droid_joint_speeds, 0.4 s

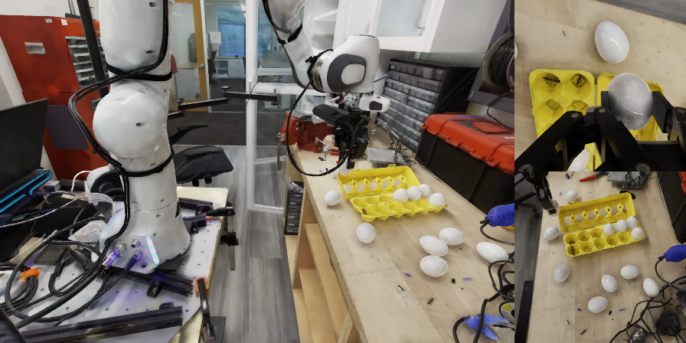R joints 15 10 8 -127 -5 142 13, 517 218 146, 6 0 -100, -23 97 -1, 44. Camera 226 -481 478, 2 88 -47, 100 -1 2

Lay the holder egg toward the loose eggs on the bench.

[0.12, 0.15, 0.08, 0.29, 0.03, -0.34, 0.16, 0.96]
